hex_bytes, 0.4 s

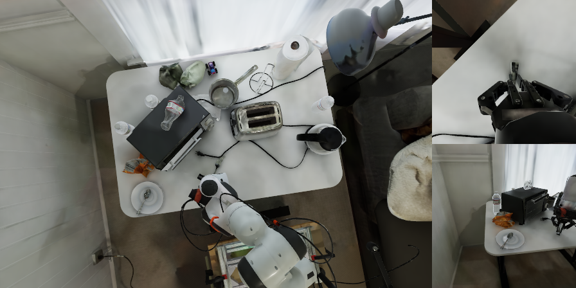R -29 1461 -95, 0 100 0, -88 0 48, 15. Camera 1474, 0 100 7, 100 0 0

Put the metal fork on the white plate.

8E37B0756800800800FFF
